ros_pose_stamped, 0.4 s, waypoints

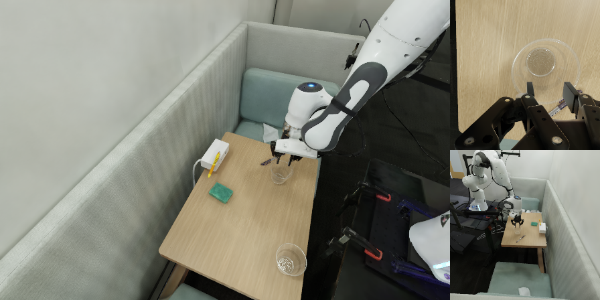R 464 -118 104, -4 2 -100, 94 33 -3, 41. Camera 393 496 787, 33 -58 -75, -84 -54 5
pose: {position: {x: 0.4641, y: -0.1179, z: 0.1042}, orientation: {x: -0.580, y: -0.814, z: 0.004, w: 0.019}}
gripper: {position: 0.0414}

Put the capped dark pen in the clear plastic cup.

pose: {position: {x: 0.4674, y: -0.1428, z: 0.1149}, orientation: {x: -0.298, y: -0.953, z: 0.026, w: 0.049}}
gripper: {position: 0.0422}
